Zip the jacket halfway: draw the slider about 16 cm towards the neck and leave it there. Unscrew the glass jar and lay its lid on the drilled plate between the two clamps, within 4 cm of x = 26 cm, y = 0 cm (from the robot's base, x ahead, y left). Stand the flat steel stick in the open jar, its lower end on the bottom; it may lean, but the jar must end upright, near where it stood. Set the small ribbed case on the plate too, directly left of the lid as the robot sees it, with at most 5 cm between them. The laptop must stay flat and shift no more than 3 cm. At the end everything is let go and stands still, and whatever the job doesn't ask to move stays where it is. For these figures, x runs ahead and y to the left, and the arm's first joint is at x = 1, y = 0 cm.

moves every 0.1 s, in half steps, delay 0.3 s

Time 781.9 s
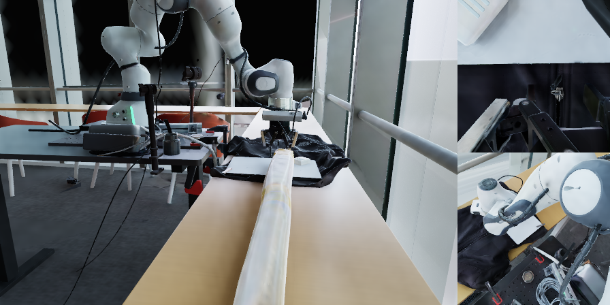C514 R547578543500600501401499517050e461434537

R500500500500500500474
R498502500500500502482
R498502500500498502483
R498502500500498502483
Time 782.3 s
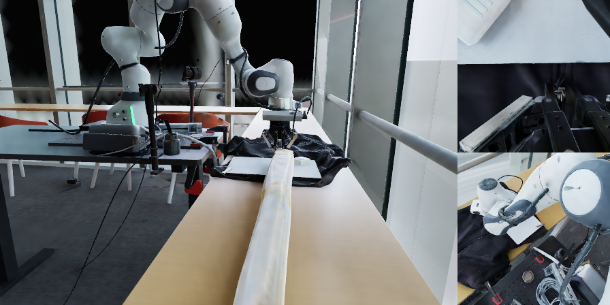C514 R547578543500600501401500517018e461434538

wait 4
R502500526
R505500550
R511500579
R514498599
R509498581
R509498583
R507498583
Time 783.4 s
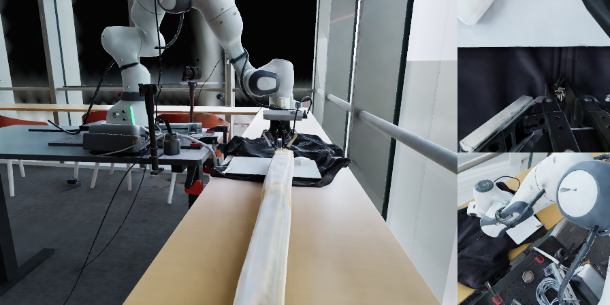C514 R548578548500600501401500516018e462434540

R504500564
R506500574
R504500574
R504500568
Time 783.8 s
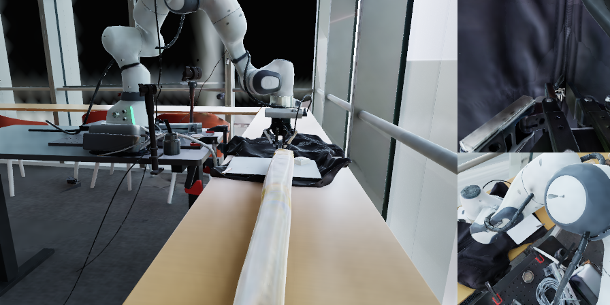C514 R551578560500600501401500515018e466433544

R502500564
R503500556
R501500548
R502502540
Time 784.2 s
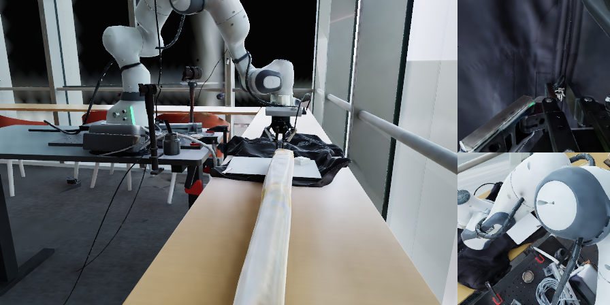C514 R552578570500600501401500515018e468433549

R500502534
R500502528
R500502526
R502502526
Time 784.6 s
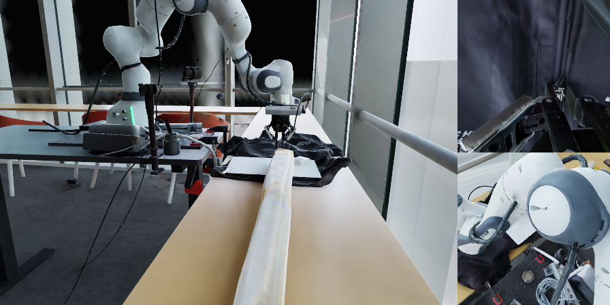C514 R553577577500600501401500515018e470433552

R502502526
R502502526
R503502520
R501504514
